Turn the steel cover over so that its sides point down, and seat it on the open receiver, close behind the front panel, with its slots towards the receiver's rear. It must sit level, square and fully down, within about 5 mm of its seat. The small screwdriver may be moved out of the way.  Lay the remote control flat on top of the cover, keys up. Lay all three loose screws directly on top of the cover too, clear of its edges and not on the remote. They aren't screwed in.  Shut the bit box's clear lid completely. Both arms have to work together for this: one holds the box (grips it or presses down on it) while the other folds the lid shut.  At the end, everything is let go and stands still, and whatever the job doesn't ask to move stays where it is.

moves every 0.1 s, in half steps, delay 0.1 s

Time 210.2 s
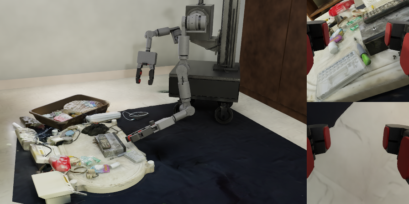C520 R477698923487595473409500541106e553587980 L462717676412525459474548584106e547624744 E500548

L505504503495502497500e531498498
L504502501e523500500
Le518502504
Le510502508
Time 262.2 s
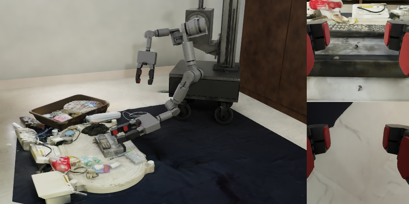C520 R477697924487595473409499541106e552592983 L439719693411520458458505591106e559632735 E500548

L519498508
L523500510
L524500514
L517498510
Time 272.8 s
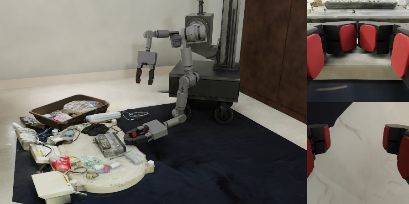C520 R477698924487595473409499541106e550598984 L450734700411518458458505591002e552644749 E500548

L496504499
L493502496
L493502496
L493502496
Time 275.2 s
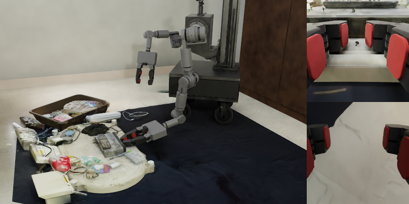C520 R477698924487595473409499541106e550599985 L449734700411518458458505591036e551645749 E500548

hold
L500502500500500500505
hold
hold
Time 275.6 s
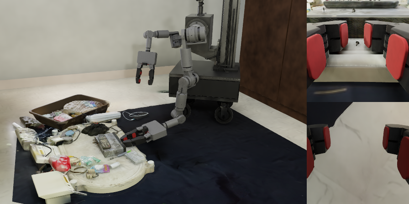C520 R477698924487595473409499541106e550599985 L449734699411518458458505591038e551645749 E500548

hold
hold
hold
hold
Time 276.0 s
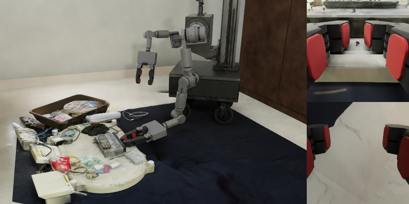C520 R477697924487595473409499541106e550599985 L449734699411518458458505591037e551645749 E500548

hold
hold
hold
hold
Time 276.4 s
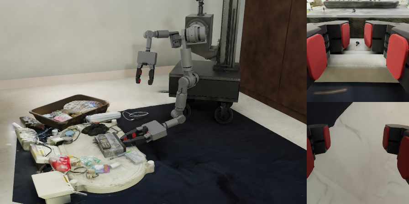C520 R477697924487595473409499541106e550599985 L449734699411518458458505591037e551645749 E500548

L500500500498500501505
hold
hold
hold
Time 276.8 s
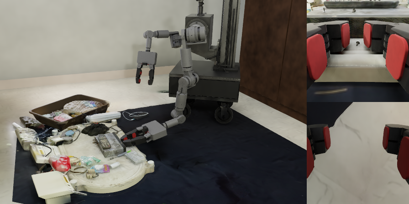C520 R477697924487595473409499541106e550599985 L449734699411518458458505590038e551645749 E500548

hold
hold
hold
L500502500501500502506
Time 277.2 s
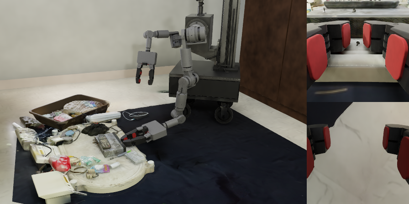C520 R477697924487595473409499541106e550599985 L449734699411518457458505590044e551645749 E500548

hold
hold
hold
L500502500500500500506
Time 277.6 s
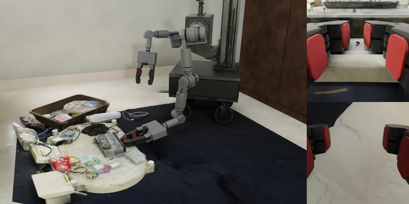C520 R477697924487595473409499541106e550599985 L449734699411518458458505590044e551645749 E500548

hold
hold
hold
hold
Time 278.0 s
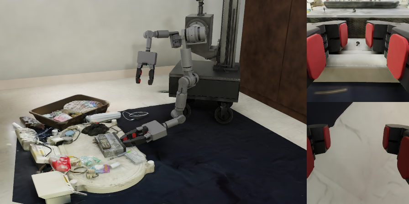C520 R477697924487595473409499541106e550599985 L449734699411518458458505590042e551645749 E500548

hold
hold
hold
hold
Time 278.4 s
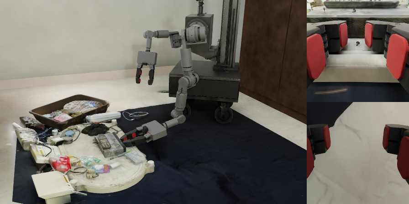C520 R477697924487595473409499541106e550599985 L449734699411518458458505591038e551645749 E500548

hold
hold
hold
hold
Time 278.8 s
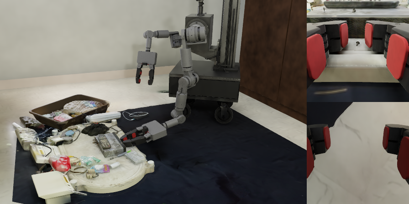C520 R477697924487595473409499541106e550599985 L449734699411518458458505591037e551645749 E500548

hold
hold
hold
hold
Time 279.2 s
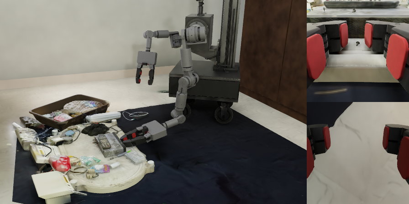C520 R477697924487595473409499541106e550599985 L449734699411518458458505591036e551645749 E500548

hold
hold
hold
hold
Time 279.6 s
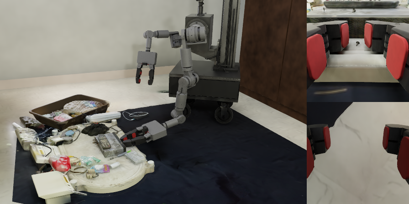C520 R477697924487595473409499541106e550599985 L449734699411518458458505590037e551645749 E500548

hold
hold
hold
hold
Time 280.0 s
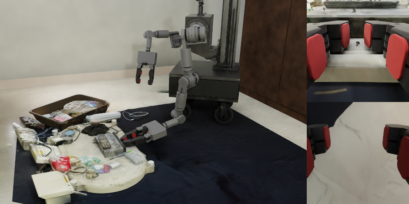C520 R477697924487595473409499541106e550599985 L449734699411518458458505590042e551645749 E500548

hold
hold
hold
hold
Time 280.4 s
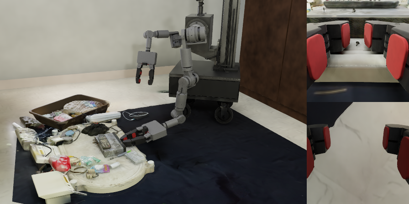C520 R477697924487595473409499541106e550599985 L449734699411518458458505591040e551645749 E500548

hold
hold
hold
hold
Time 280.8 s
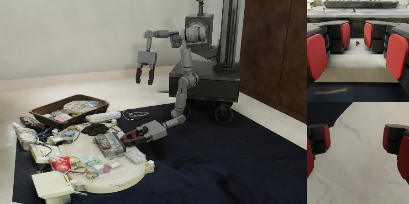C520 R477697924487595473409499541106e550599985 L449734699411518458458505590041e551645749 E500548

hold
hold
hold
hold
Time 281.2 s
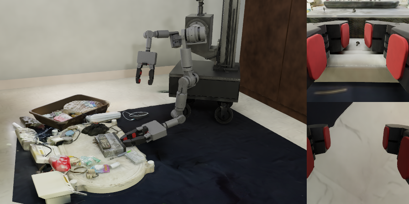C520 R477697924487595473409499541106e550599985 L449734699411518457458505590042e551645749 E500548

hold
hold
hold
hold
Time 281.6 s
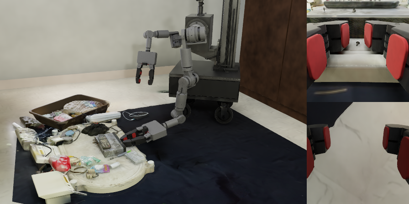C520 R477697924487595473409499541106e550599985 L449734699411518458458505590043e551645749 E500548

hold
hold
L498500501
L497498503
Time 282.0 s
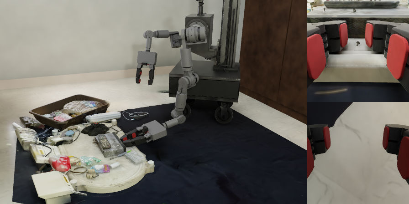C520 R477697924487595473409499541106e550599985 L449734699411518457458505590040e551645749 E500548

L500500500
L500504500
hold
hold
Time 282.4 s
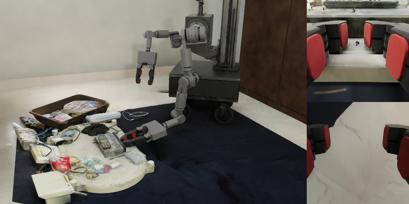C520 R477697924487595473409499541106e550599985 L449734699411518458458505590041e551645749 E500548

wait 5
L498496501
L498490501
L500496500
L500502500
L500504500e498490501
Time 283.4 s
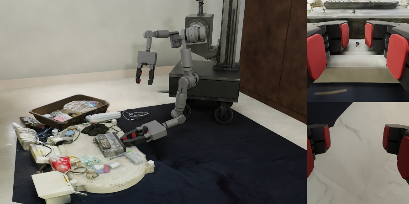C520 R477697924487595473409499541106e550599985 L449734699411518458458505591038e551645749 E500548

L498506501e498500501
hold
hold
hold
